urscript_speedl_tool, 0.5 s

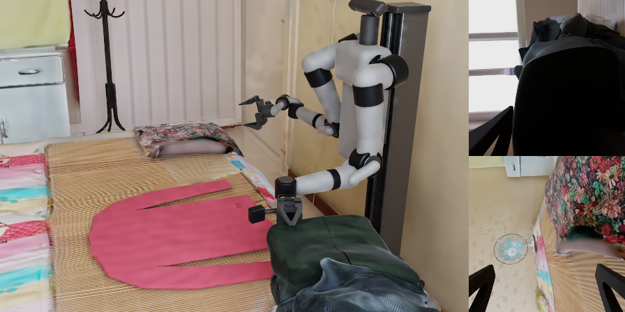R 40 752 2410, -92 23 32, 22 97 -7, 90. L 146 730 1322, -2 8 -100, 2 100 8, 56. Camera 910, 0 36 93, 100 0 0

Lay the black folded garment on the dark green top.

speedl(in_tool([-0.001, 0.000, 0.000, 0.00, 0.00, 0.00]), a=5) # right
rq_move(1) # right
speedl(in_tool([0.001, 0.020, 0.003, 0.00, 0.00, 0.00]), a=5) # left
rq_move(212) # left
